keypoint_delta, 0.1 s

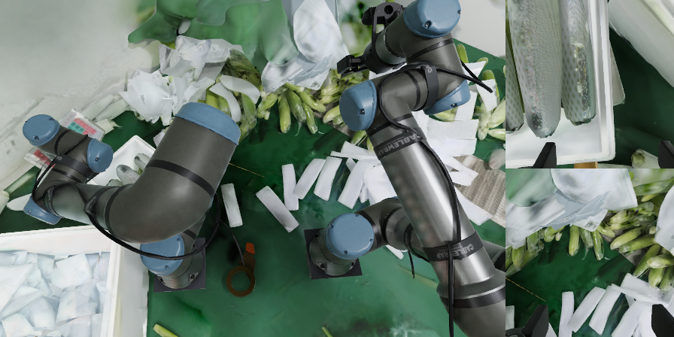R 273 591 593, -5 87 49, 100 0 9, 88. L -542 884 426, -11 99 3, -66 -5 -75, 87. Camera 1270, -1 89 46, 100 1 0

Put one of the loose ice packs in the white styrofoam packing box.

R500500500495500500504500500 L437502436486493489493506493
